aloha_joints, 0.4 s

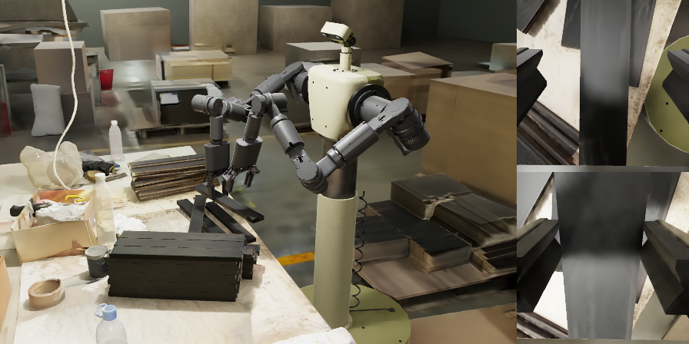R joints -28 108 63 -49 17 111 107, 467 -70 154, 0 0 -100, -95 -30 0, 47. L joints -141 -98 147 -98 -45 106 -7, 430 52 224, 11 -33 -94, -95 -31 0, 68. Camera 951 1673 903, -33 -88 -34, -94 35 0
[-2.466, -1.709, 2.559, -1.707, -0.787, 1.845, -0.115, 0.87, -0.482, 1.883, 1.102, -0.850, 0.299, 1.932, 1.862, 0.61]

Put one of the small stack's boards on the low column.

[-2.408, -1.731, 2.615, -1.613, -0.715, 1.740, -0.061, 0.88, -0.482, 1.883, 1.102, -0.850, 0.299, 1.931, 1.862, 0.44]
